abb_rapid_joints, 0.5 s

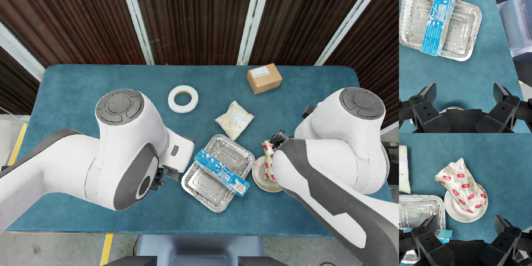R joints 9 -17 -14 -157 -6 140 -10, 385 -276 177, 0 1 -100, -57 -82 -1, 85. L joints -16 -21 -9 -154 -10 133 48, 348 73 217, -3 -7 -100, -94 35 0, 85. Camera 199 -19 834, 37 1 -93, 0 -100 -1
T_ROB_R: MoveAbsJ [9.3,-16.9,-13.8,-157.0,-5.9,140.5,-9.6], vmax, fine, tool0;
T_ROB_R: g_MoveTo 85.0;
T_ROB_L: MoveAbsJ [-16.3,-20.6,-8.8,-153.8,-10.2,132.9,47.6], vmax, fine, tool0;
T_ROB_L: g_MoveTo 84.9;

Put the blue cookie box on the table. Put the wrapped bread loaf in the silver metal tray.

T_ROB_R: MoveAbsJ [13.7,4.8,-17.8,-153.5,3.4,157.9,-52.2], vmax, fine, tool0;
T_ROB_L: MoveAbsJ [-23.1,8.0,-14.5,-139.5,-13.4,146.2,56.3], vmax, fine, tool0;
